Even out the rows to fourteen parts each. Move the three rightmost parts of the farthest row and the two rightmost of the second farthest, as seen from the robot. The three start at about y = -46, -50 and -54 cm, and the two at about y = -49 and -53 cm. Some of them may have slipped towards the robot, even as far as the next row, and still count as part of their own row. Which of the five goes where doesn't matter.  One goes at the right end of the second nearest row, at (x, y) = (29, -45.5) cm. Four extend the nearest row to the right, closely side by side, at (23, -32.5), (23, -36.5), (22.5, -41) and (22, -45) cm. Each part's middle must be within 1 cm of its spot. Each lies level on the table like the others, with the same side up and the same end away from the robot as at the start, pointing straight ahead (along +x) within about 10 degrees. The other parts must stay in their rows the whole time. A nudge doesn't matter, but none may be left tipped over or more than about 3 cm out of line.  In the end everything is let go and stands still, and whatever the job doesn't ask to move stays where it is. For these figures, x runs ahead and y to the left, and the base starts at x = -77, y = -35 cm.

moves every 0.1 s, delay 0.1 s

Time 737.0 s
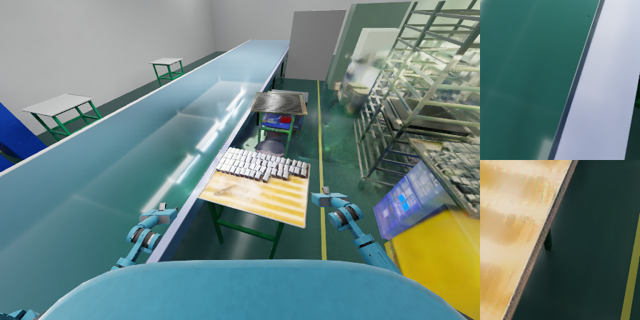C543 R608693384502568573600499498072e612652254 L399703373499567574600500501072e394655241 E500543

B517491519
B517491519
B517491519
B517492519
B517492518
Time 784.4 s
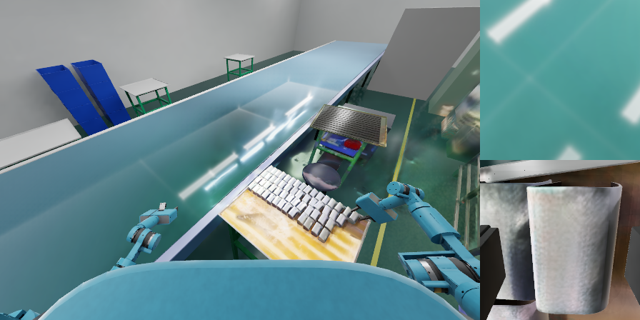C543 R655717364479595524562531428050e643633277 L394705371499567574600500501072e390657240 E500543

R500503500
R500503500
R499503500
R499502500
R500502500
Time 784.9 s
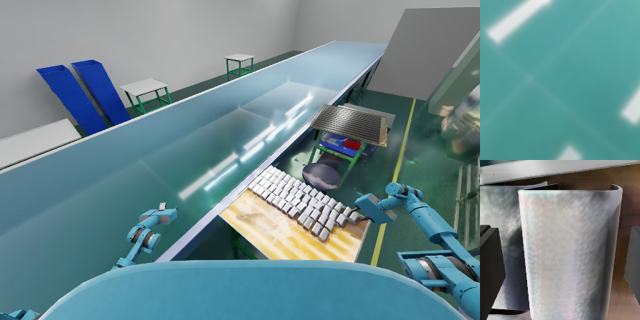C543 R655719364479595524562531428050e643634277 L394705371499567574600500501072e390657240 E500543

R500502500
R500502500
R500502499
R500501500
R499502500
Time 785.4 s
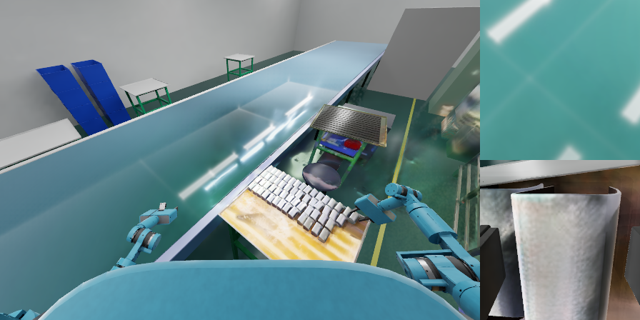C543 R655720364479595524562531428050e642634277 L394705371499567574600500501072e390657240 E500543

R500502499
R500502500
hold
R500501500
hold
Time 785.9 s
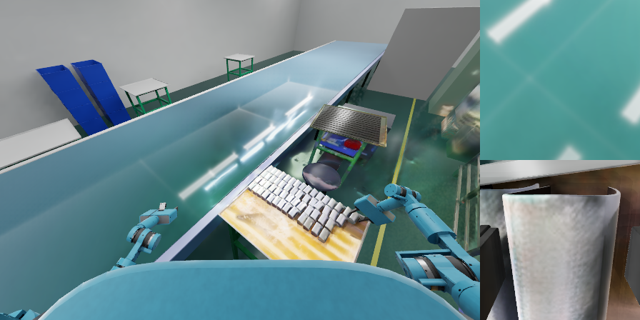C543 R655721364479595524562531428050e642634278 L394705371499567574600500501072e390657240 E500543

hold
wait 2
R500500500500501500495
R500500500500501500495
R500499500500500500494
R500499500500500500494
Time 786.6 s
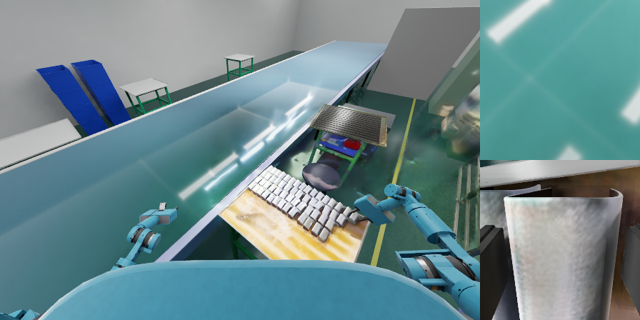C543 R655721364479595524562532428044e642634278 L394705371499567574600500501072e390657240 E500543

R500500500500500500494
R500500500500500500494
R500499500500500500494
R500499500500500500494
R500500500500500500494
